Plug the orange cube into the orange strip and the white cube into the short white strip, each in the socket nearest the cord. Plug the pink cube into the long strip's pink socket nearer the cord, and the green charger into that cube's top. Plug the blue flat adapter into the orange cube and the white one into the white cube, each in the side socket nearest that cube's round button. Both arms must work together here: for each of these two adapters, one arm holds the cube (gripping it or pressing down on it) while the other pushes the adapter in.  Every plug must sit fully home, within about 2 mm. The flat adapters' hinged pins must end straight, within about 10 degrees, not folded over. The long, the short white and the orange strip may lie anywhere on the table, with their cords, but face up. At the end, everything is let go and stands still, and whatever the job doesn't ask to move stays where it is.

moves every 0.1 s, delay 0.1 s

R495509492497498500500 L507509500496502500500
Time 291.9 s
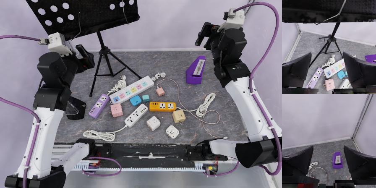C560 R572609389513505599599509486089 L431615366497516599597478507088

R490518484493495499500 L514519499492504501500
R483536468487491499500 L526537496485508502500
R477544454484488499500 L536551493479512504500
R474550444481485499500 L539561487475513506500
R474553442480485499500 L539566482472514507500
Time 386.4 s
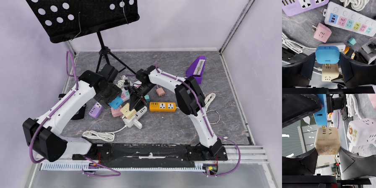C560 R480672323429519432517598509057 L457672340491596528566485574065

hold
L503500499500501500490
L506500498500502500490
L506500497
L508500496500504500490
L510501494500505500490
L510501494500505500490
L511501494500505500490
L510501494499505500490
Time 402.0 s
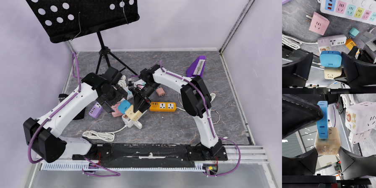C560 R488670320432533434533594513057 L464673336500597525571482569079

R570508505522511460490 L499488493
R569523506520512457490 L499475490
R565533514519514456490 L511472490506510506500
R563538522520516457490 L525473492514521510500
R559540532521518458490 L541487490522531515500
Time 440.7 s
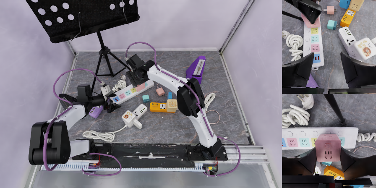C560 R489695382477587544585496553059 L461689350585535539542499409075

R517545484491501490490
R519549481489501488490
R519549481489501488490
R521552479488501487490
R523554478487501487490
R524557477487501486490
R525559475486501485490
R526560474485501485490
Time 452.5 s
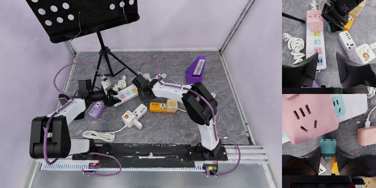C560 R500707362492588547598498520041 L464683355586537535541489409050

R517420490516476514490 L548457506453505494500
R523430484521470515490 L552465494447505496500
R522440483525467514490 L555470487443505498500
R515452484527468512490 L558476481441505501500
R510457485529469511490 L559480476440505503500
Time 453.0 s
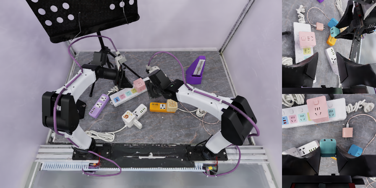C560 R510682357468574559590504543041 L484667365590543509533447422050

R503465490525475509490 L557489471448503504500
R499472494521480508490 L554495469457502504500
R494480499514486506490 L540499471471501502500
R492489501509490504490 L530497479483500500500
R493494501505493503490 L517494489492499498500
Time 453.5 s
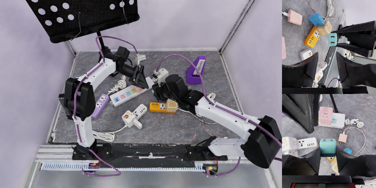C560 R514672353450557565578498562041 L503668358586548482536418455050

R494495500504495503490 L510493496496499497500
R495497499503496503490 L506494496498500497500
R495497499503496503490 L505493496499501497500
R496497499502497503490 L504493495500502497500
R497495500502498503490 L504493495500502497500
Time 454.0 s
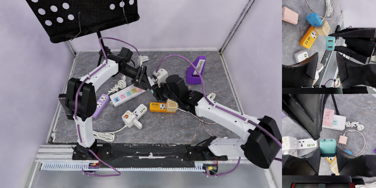C560 R513672353447555564576497565041 L506668357586547482537416460050

R498495501501499502490 L504494495500502497500
R500497501 L503494496500502497500
L502494496
L501495497
L501496497
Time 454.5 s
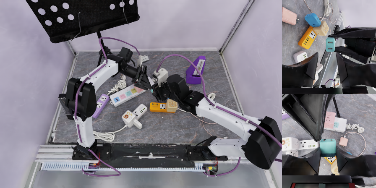C560 R512671354444552564575497567041 L506667357587545481535415460050

L500497498
L500498499
hold
hold
hold
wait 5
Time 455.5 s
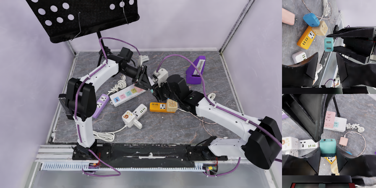C560 R513671353445553564575497567041 L507667356587545480534415460050

hold
L506503498
L513505497499500500500
L518507496498500499500
L521509497497500499500
L519510500497499499500
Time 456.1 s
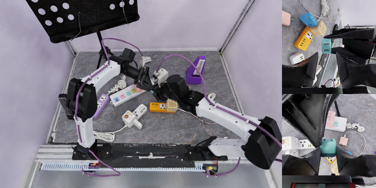C560 R513671353445554564575497567041 L510667354587544479533415460050

R498497501 L517510501496499500500
R497496501 L515512500496499500500
R498496502 L512513501495499501500
R498496501 L509513502495499501500
R497497501 L507513502496499501500
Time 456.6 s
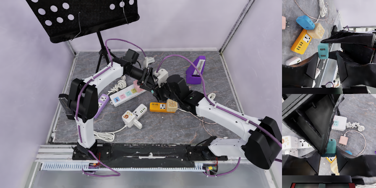C560 R513671353445554564575497566041 L514667353588543479532414460049

R498498501 L507513502496499501500
R498498501 L506513502496499501500
R498498500 L505513502496499501500
L504513502496499501500
L504513502496500501500
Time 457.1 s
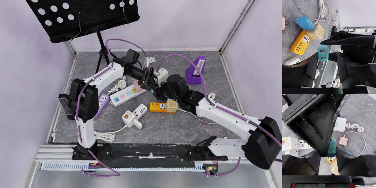C560 R513671354445553564575497566041 L515667353588543479532414460049

L502512502497500501500
L500507502
hold
L499497501
L499496501
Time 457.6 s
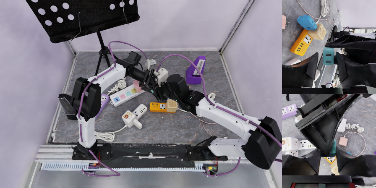C560 R513670354445553564575497566041 L516671353587543477533413464049

L499497500
L499497500
L500497500
L500497500
L500497500
L500497500
L500497500
L500497500
L500497500
L500497500
L500497500
L500497500
L500498500
L500498500501500500464
L500498500501500500464
L500498500501500500474
L499499501500499500488
L499499501500499500488
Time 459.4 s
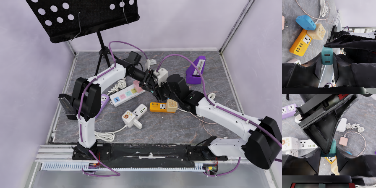C560 R513671353445553564575498566041 L516670353587542477532413463027

L500499501500499500488
hold
hold
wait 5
R501501500500500500516
R501501500500500500516
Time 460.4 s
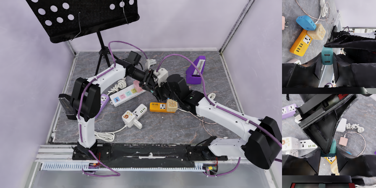C560 R513670354445553564575497566041 L516670353588543477533413463027

R500501500500500500514
L499502499
L499504499
L499504499
L499504499
L499504499
L499504499
L499504499
L499504499
L499503499
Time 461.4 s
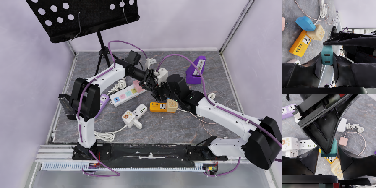C560 R513670354445553564575497566055 L516669353588542478532413463027

L499503499
R507495492 L498504504505500503490
R514489485 L496505510510499506490
R513489484503502501500 L492506520519499511490
R511494485504505501500 L488506530528498515490
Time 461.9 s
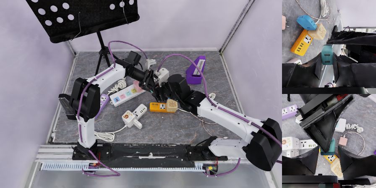C560 R514668352444551565575497566055 L515671353587545478534415460027

R494515499506510501500 L483504538534499519490
R479531512508513502500 L477508540536499522490
R472537519511517505500 L470510540536500524490
R472535521514519508500 L466512541536501526490
R477523516516521513500 L461512541535502528490
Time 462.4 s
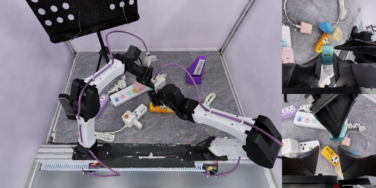C560 R508677351449547572579493560055 L510674363576565496547441434027

R480513513518521517500 L459508544536503528490
R488512510516520517500 L458504543534503528490
R494516507514517516500 L458501541532504527490
R500514507510513513500 L464495535527503522490
R503511507507510510500 L471490530522502518490
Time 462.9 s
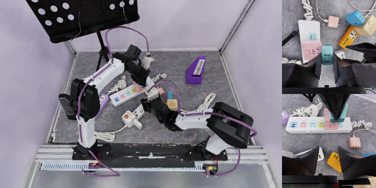C560 R501691352459532585589494546055 L498681373554583516553481417027

R503500507505507508500 L480487522516500511490
R502495505504505506500 L485487519513498508490
R503496502503503503500 L488487516510497506490
R504501501 L490488515509497504490
R505504500 L490488515509496504490
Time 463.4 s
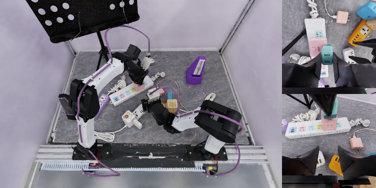C560 R501691354461523589592499540055 L494681376547585521550493414027

R505506499 L491488514508496504490
R504506499 L492488514508496503490
R503505499 L494490512506497502490
R501503500 L499492508504498500490
L502493505502499498490
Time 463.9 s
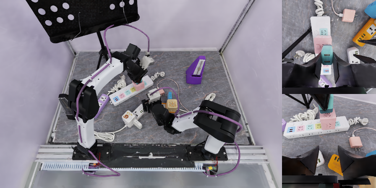C560 R502692354463523590592499539055 L491680379542587527552502415027

L502495502
L502498500
L502499499
L503500498
L504500498
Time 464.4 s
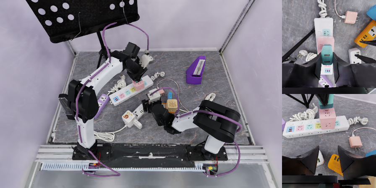C560 R502693354463523590592498539055 L491679380542586530553504415027

L504500498
L503500498
L502501498
L501502498
L501502499
L500502499
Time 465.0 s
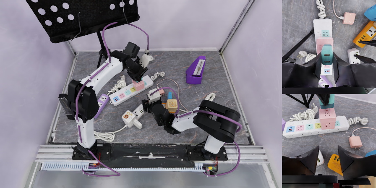C560 R502693354463523590592498539055 L492678380544585529552502415027

L500502499
L500502499
L500502499
hold
L498504502
L496506505499499501490
L495507506
L495508507
L496508506
L498508505
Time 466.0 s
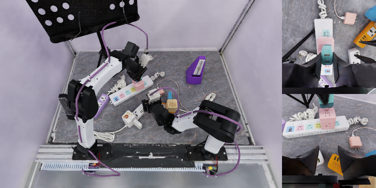C560 R502693354463523590592498539055 L491678381543585530554502416027

L499509504
L499509504
L499510503
L499510503
L499510503
L499509502
L500506501
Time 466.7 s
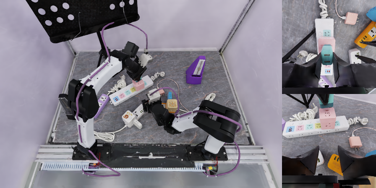C560 R502693354463523590592498539055 L490679382543585529554502416027

L500501501
L500498501
L500498501
hold
hold
hold
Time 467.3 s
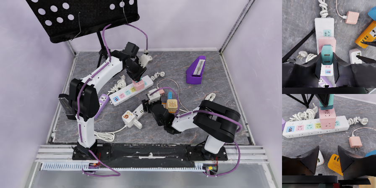C560 R502693354463523590592498539055 L490680382543586529554502416027

hold
L500502500499499500490
L500505500
L500505500
L500508499498499501490
L500512499497499502490
L500512498497499502490
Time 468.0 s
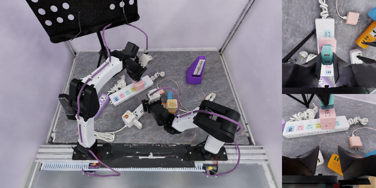C560 R502693354463523590592498539055 L490680382543586529554502416027

L500510498497499501490
L500506498
L499503498
L499504498
L499504498
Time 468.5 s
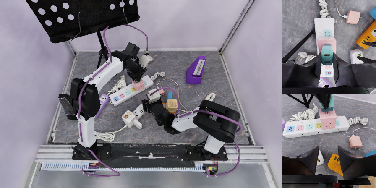C560 R502693354463523590592498539055 L490682382542586528554501416027

L499504498
L499503498
L499503498
L499503498
L499503498
L500503498
L499503498
L500503498
L499502498
L499502498
L499502498
hold
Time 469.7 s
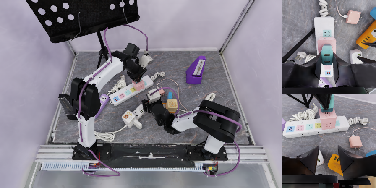C560 R502693354463523590592498539055 L490683382542587527554500416027

hold
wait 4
L498509496498500502490
L497518494496500503490
L496526491495500504490
L494534488493501506490
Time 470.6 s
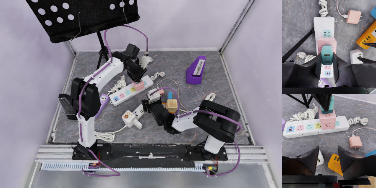C560 R502693354463523590592498539055 L490684382542586528554500416027

L491539482490501507490
L489542478487501509490
L488543476485501510490
L488544476485501510490
L486546474484501511490
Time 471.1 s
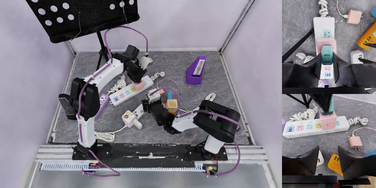C560 R502693354463523590592498539055 L490685382543586528554501416027

L486548473483501511490
L485551471482501511490
L484553469481501512490
L483555467480501512490
L483556467480501513490
L483556466480501513490
L483556466480501513490
L483556466480501513490
L482556466480501513490
L482556466480501513490
L483556466480501513490
L483556466479501513490
L482556466479501513490
L483556466479501513490
L483556466479501513490
L482556466479501513490
L492525485491500507490
L502494504503500500490
L502496503503500501516
L500499500501500501516
L500499500501500501514
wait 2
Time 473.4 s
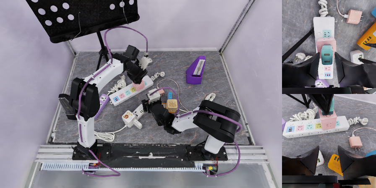C560 R502693354463523590592498539055 L490685382543586528554501416041

hold
L501498501
L496488497
L491478494
L483462488
L477446484
L478441488504501499500
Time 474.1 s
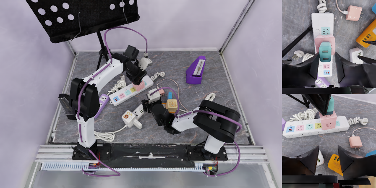C560 R502693354463523590592498539055 L488684379540588526555499416041

L482443493505501499500
L489462496504502499500
L493480496
L494490497
L496489499
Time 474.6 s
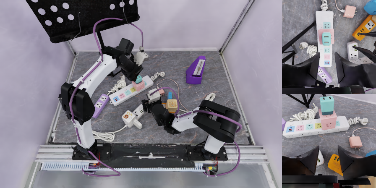C560 R502693354463523590592498539055 L484671377541587528555501417041

L496488501502502499500
L497488502503502499500
L498488502503501499500
L500489502503501498500
L501491501
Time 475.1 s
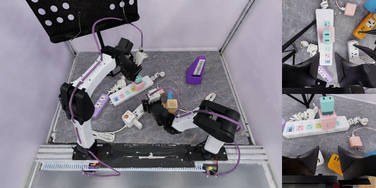C560 R502693354463523590592498539055 L483671377540587528555501416041

L501493500
L501496500
hold
hold
hold
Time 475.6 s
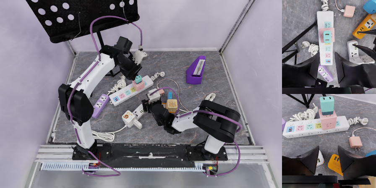C560 R502693354463523590592498539055 L483668377542586529554502416041

L501502500
hold
L500502501
hold
hold
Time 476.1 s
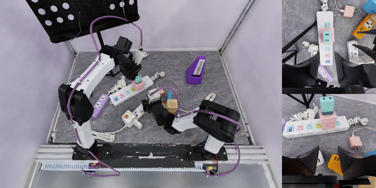C560 R502693354463523590592498539055 L483668377542586529554502416041

hold
hold
hold
hold
hold
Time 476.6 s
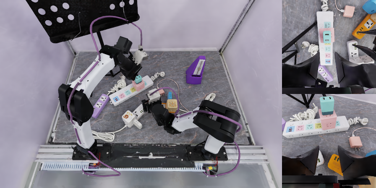C560 R502693354463523590592498539055 L483668377542586529554502416041

hold
hold
hold
hold
hold
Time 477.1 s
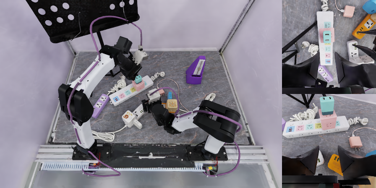C560 R502693354463523590592498539055 L483668377542586529554502416041

done
